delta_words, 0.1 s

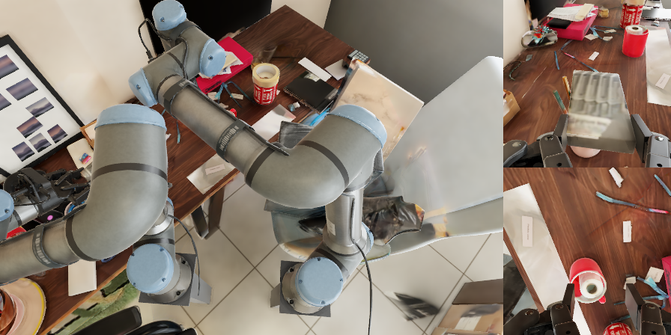R -178 741 649, 1 99 10, -44 -9 89, 49. L -486 812 383, 48 48 73, 84 -2 -54, 57. Camera 1032, 1 89 46, 100 -2 0

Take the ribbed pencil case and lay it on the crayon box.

R right 0 open 1 L left 10 down 4 near 59 ccw 7 close 40
